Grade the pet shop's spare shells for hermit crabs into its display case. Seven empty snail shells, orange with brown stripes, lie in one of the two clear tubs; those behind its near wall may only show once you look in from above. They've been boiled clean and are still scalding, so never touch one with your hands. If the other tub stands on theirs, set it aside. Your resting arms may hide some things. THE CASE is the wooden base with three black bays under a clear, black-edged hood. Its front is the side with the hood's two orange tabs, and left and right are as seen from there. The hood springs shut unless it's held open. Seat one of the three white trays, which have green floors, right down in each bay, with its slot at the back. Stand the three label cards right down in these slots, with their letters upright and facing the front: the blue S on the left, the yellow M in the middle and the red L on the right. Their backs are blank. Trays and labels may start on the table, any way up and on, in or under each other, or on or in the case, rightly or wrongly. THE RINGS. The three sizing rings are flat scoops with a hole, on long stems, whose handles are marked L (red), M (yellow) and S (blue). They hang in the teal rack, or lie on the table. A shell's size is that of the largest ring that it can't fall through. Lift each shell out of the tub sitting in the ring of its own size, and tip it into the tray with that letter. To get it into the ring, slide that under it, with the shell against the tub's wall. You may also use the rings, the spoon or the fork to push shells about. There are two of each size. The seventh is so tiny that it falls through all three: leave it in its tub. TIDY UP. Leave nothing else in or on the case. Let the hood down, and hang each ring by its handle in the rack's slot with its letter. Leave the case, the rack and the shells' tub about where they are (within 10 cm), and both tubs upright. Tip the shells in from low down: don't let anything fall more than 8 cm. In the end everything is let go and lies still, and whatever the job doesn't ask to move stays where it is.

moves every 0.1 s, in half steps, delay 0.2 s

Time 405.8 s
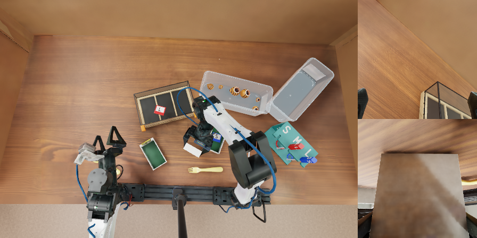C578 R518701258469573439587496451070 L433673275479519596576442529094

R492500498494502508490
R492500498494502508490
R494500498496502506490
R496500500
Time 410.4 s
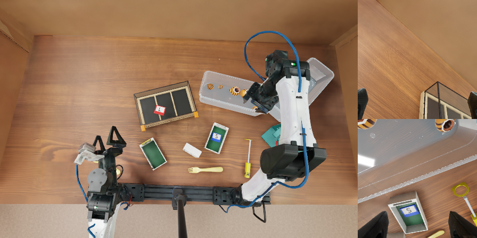C578 R576678302495599489579497438053 L433673275479519596576442529094

R572490542517502477500
R572490542517502477500
R575490548521502477500
R587490556525502475500
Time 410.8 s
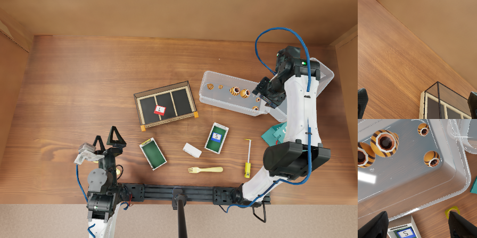C578 R588678310504600499577496436053 L433673275479519596576442529094

R572490540517502479500
R572490538517502479500
R576488546521502477500
R587486552523504475500
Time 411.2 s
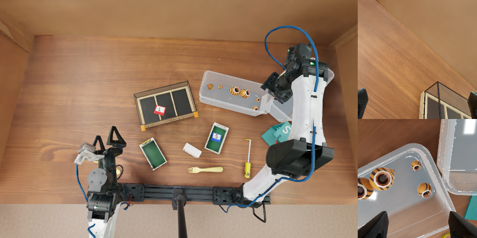C578 R598678317512599510575497434053 L433673275479519596576442529094

R570488537515504479500
R570488539515504479500
R574486546519504477500
R587484554523504475500
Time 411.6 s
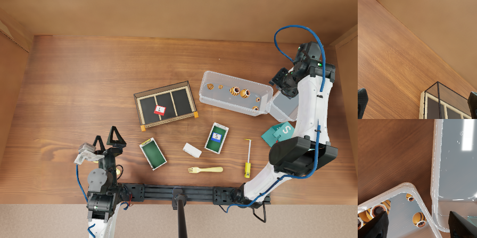C578 R608679323520596520574498433053 L433673275479519596576442529094

R572486536517504479500
R570486535515504479500
R566484537517504479500
R564486537517504481500
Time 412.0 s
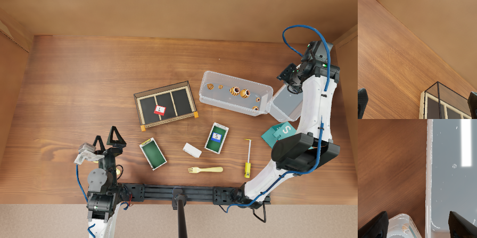C578 R618679330527592528573500431053 L433673275479519596576442529094

R560488529513504483500
R551486525511504485500
R541484522509504486500
R531488516507504488500
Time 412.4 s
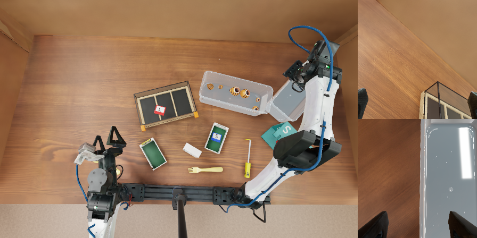C578 R626679335533588535572501431053 L433673275479519596576442529094

R525492513505504490500
R525498511505504490500
R524504507503504490500
R522512503502504492500
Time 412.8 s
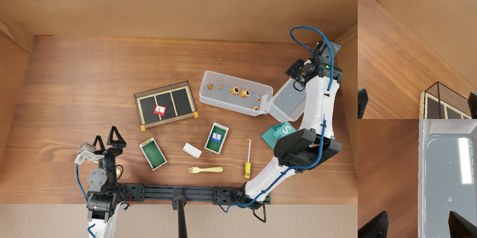C578 R629680337536585538572501430053 L433673275479519596576442529094

R520522497500504494500
R518520495498504494500
R514514493496504494500
R512508495498504494500
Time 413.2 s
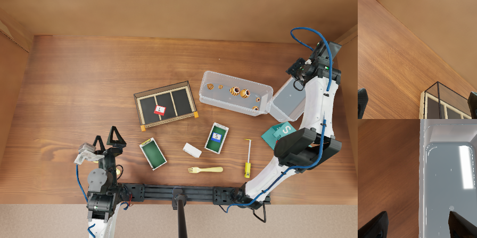C578 R631680339537583541572502430053 L433673275479519596576442529094

R512506495498504496500
R510506495498504496500
R510506495498504496500
R510506495
R508506498
R506504498
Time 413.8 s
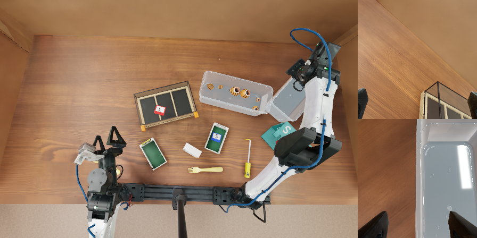C578 R631681339539583540571500430053 L433673275479519596576442529094

hold
hold
hold
hold
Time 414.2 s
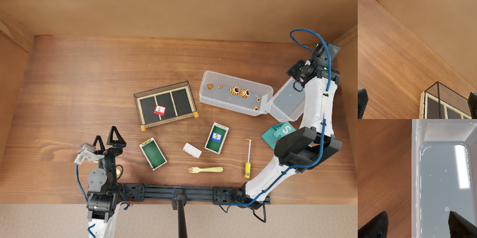C578 R632682338540583538570499429053 L433673275479519596576442529094

R486492491
R477484481
R471472475
R473442481510500495500
R476420491514500493500
R476428497514498495500
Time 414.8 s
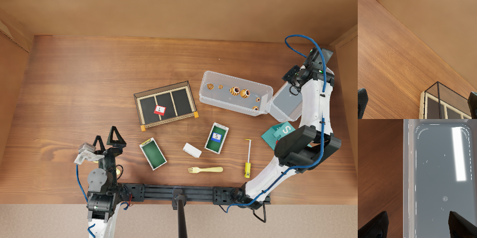C578 R630688333538586533570496429053 L433673275479519596576442529094

R476450499512498497500
R476468499510498497500
R476472499510498497500
R476466501510500497500
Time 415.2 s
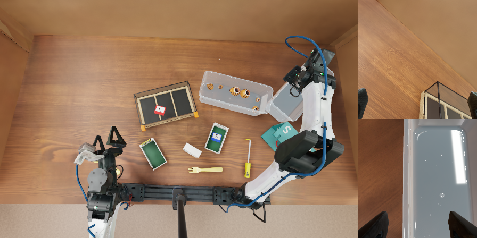C578 R629685332539585535570496429053 L433673275479519596576442529094

R480456503512500497500
R484448505514500497500
R484446507512500497500
R486446507512500497500
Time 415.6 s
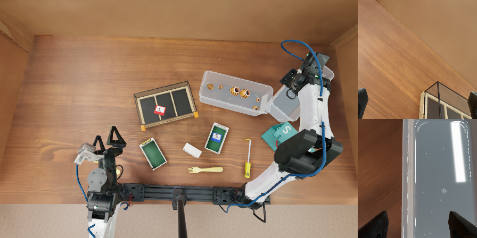C578 R628689331539586534571496429053 L433673275479519596576442529094

R486446509512500497500
R486446509512500497500
R488454507510500497500
R492470504506500500500
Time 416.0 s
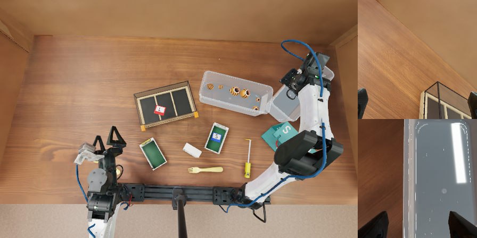C578 R627685332540584536571497429053 L433673275479519596576442529094

R498490502
hold
hold
hold
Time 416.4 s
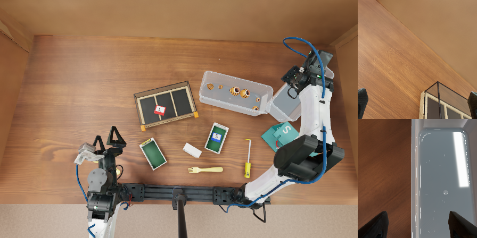C578 R626682332540583539571499429053 L433673275479519596576442529094

hold
hold
hold
R500522504
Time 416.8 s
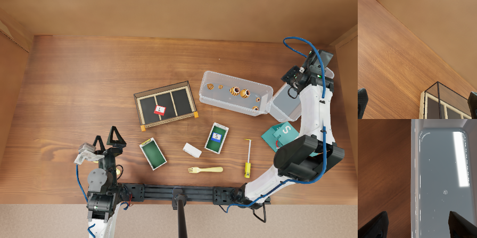C578 R626681332540583539571499429053 L433673275479519596576442529094

R502542506494498502500
R503556510494498502500
R505568512494498502500
R502572508494498502500
